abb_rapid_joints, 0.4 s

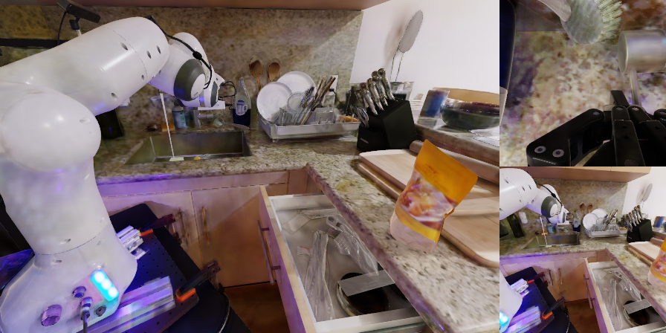R joints 20 66 30 -60 -28 172 -6, 730 603 277, 50 61 -61, -78 63 -1, 0. Camera 39 -424 513, 61 64 -46, 72 -69 -1
MoveAbsJ [19.9,65.8,30.2,-60.5,-27.8,171.6,-5.9], vmax, fine, tool0;
g_MoveTo 0.0;

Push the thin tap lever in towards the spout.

MoveAbsJ [16.5,65.7,33.6,-61.8,-27.9,170.7,-8.9], vmax, fine, tool0;
